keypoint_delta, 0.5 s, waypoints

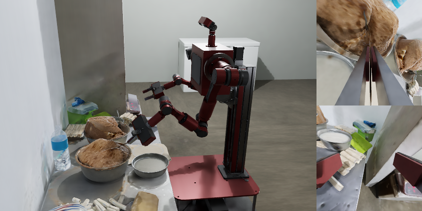R -105 718 2211, -92 37 -8, -20 -30 93, 92. L -157 745 1453, -71 70 11, -41 -53 74, 3. Camera 917, 0 34 94, 100 0 0

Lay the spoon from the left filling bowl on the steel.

R500502501500501500500501500 L519434509501500498497496504
